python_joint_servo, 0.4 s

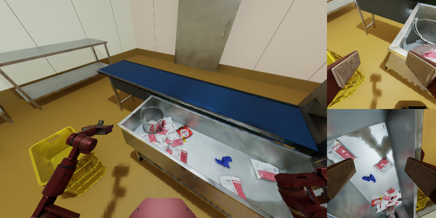R joints 139 -71 -20 -101 -54 132 37, 221 -669 339, -11 14 -98, -64 75 18, 74. L joints 58 88 -74 -89 6 66 -18, 600 409 321, 76 1 -64, 1 -100 -1, 74. Base. Camera 129 0 932, 73 0 -68, 0 -100 0
right.servo_j([2.429, -1.248, -0.341, -1.767, -0.939, 2.305, 0.651])
right.gripper.move(0.074)
left.servo_j([1.016, 1.540, -1.294, -1.551, 0.106, 1.149, -0.315])
left.gripper.move(0.074)
base.move(0.000, 0.000, 0.000)

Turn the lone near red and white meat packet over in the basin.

base.move(0.019, 0.002, 0.022)
